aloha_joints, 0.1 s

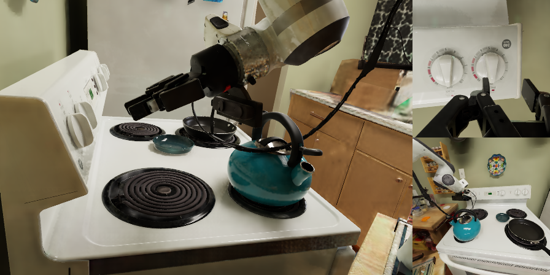R joints 57 4 -3 -117 111 168 -112, 449 559 260, 36 81 -47, -88 45 11, 44. Camera 111 807 370, 58 -74 -33, -75 -65 13
[0.997, 0.069, -0.053, -2.046, 1.939, 2.934, -1.947, 0.50]

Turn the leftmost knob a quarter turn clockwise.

[1.000, 0.103, -0.058, -2.006, 2.034, 2.960, -2.087, 0.50]
